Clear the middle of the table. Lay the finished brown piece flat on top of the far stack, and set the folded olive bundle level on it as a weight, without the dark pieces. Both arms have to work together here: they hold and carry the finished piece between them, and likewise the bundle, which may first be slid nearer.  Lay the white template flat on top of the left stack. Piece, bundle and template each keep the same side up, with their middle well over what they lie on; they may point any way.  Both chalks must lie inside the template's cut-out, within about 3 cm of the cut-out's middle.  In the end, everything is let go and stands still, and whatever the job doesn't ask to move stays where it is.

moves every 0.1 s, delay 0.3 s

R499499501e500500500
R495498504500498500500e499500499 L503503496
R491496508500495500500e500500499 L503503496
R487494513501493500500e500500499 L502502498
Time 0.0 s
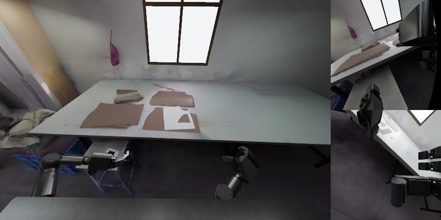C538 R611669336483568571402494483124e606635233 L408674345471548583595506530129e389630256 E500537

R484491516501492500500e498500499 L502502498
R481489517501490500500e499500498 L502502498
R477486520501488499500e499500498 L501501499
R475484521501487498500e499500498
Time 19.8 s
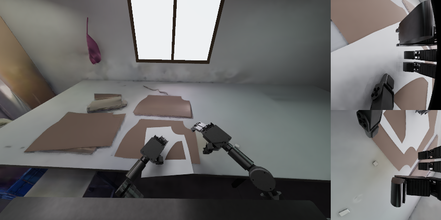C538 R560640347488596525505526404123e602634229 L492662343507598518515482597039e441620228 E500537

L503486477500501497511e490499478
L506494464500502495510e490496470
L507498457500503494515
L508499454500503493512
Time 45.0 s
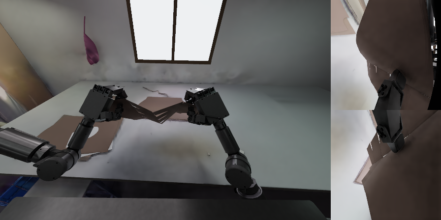C538 R529574349454561565488568427000e584633244 L450573354546566559499434575000e357564296 E500537

B520502500
B520502501
B519502500
B519503500
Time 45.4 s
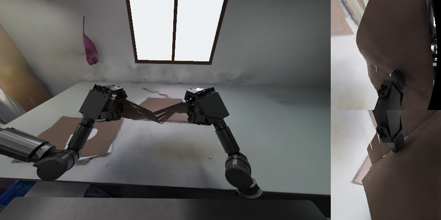C538 R529574349454561565488568427000e584633244 L450573354546566559499434575000e357564296 E500537

B520503501
B520503501
B520503500
B520503500
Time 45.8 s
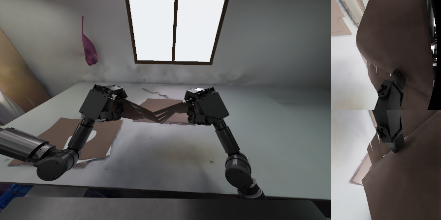C538 R529574349454561565488568427000e584633244 L450573354546566559499434575000e357564296 E500537

B520503501
B520503501
B520502500
B520502500
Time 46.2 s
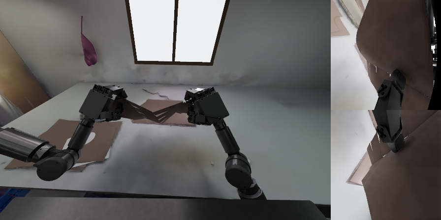C538 R529574349454561565488568427000e584633244 L450573354546566559499434575000e357564296 E500537

B520502501
B520503501
B520503500
B520503500
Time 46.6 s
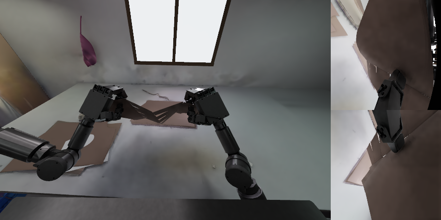C538 R529574349454561565488568427000e584633244 L450573354546566559499434575000e357564296 E500537

B520503501
B520503501
B520503500
B519503500
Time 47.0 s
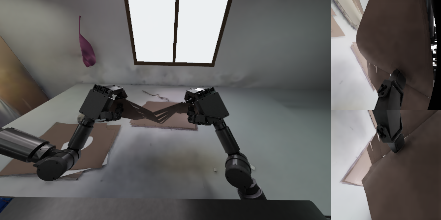C538 R529574349454561565488568427000e584633244 L450573354546566559499434575000e357564296 E500537

B519503501
B519502501
B520502500
B520502500
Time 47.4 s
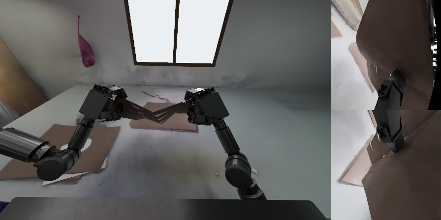C538 R529574349454561565488568427000e584633244 L450573354546566559499434575000e357564296 E500537

B520503501
B520503501
B520503500
B520503500
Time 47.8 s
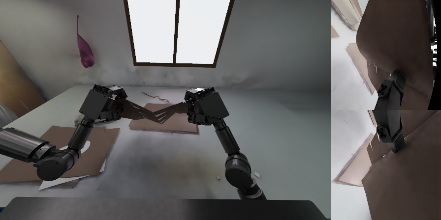C538 R529574349454561565488568427000e584633244 L450573354546566559499434575000e357564296 E500537

B520503501
B515502501
B510502500
B505502500
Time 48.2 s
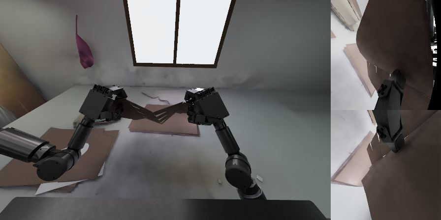C538 R529574349454561565488568427000e584633244 L450573354546566559499434575000e357564296 E500537

hold
hold
hold
hold
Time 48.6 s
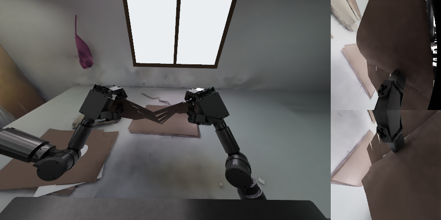C538 R529574350454561565488568427000e584633244 L450573354546566559499434575000e357564296 E500537

R506503524500501500500 L506503523499499501500
R511506548499502500500 L511506546498499501500
R513505554499502500500 L512507552498498501500
R513504555499502500500 L512506552498498502500
R513505555499503499500 L513506552498498501500
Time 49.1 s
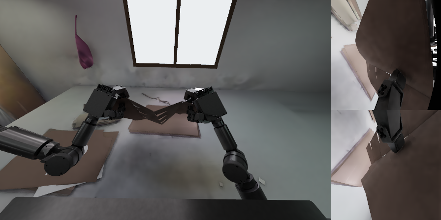C538 R530576357455562564488567426000e586632249 L451575361545568558499436577000e359564298 E500537

R513506555499503499500 L513506552498498501500e536495516
R513505554499502499500 L514506551498498501500e541492516
R514505555499502499500 L514505551499498501500
R512513545498502499500e521471536 L512513540498499501500
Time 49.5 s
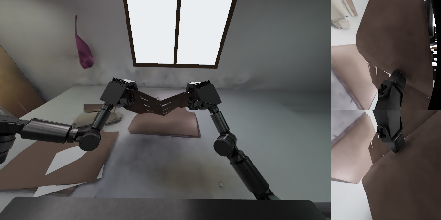C538 R535578378457564564486565426000e592626266 L456577381543570557498438578000e368566303 E500537

R509517534e518474528 L509520531498499502500e537508506
R505530515497501499500 L505532514497499502500e529508503
R503539500497501498500 L502539499497499502500
R501542490494500498500e510510490 L500542489494500502500
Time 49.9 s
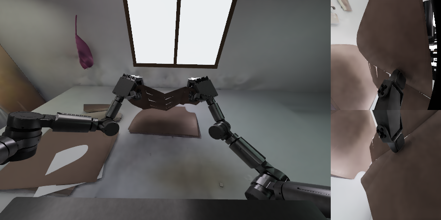C538 R541583402459566563484563424000e601614283 L461582404541573555496441580000e385567308 E500537

R502542485492500497500e511515484 L499543484492500503500
R502543482490500497500 L498542483491500503500e500501499
R502543482490500496500 L497542482490500503500e500499500
R502543482489500497500 L497542483489500504500
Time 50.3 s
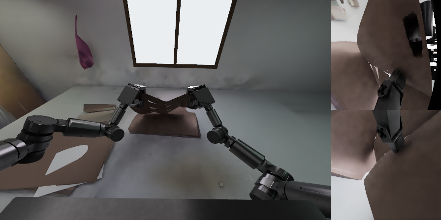C538 R542597402461570560485560421000e604613284 L463596404538577551498445584000e392571308 E500537

R502543483489500496500 L497542484488500504500
R502543485488500496500 L497542485489500505500
R503543486488500496500 L497542486489500505500
R502541489489500497500 L497541490489500504500
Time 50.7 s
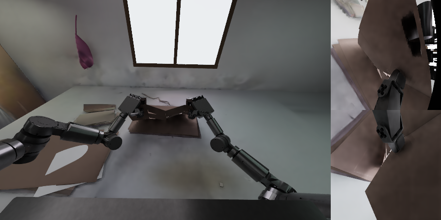C538 R543617394466581547488546412000e604622274 L461616396533586537500460592000e390572308 E500537

R502539494489500496500 L497540494489500503500
R501538497490500496500 L498538497489500504500
R501537498490500497500 L498537499490500504500
R503528508491500497500 L498528508492500503500
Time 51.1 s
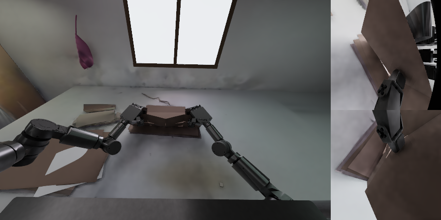C538 R544635389471590532490531405000e601625268 L460635391527594522503476597000e390575307 E500537

R503521516493500497500 L498522515492500503500
R502510511497500498500 L499511509496500502500
R501501503 L500503502
hold
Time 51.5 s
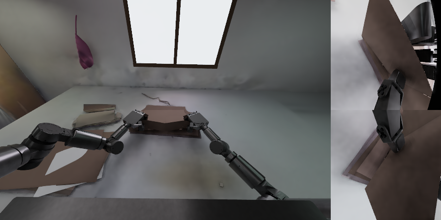C538 R545651390474595517491515402000e598624269 L459650392522597507504492600000e393579306 E500537

hold
hold
hold
R500500499500500500521 L500499499500500500521
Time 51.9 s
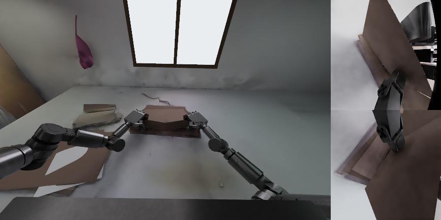C538 R545652391475596516491514401000e598622273 L459651394521598505504494600000e395580306 E500537

R500500497500500500521 L500499497500500500521
R500500497500500500532 L500499497500500500532
R500500496499500500523 L500499497500500500523
R500499493499500500529 L499499493499500500529
R499499490499500500522 L500499490499500500522
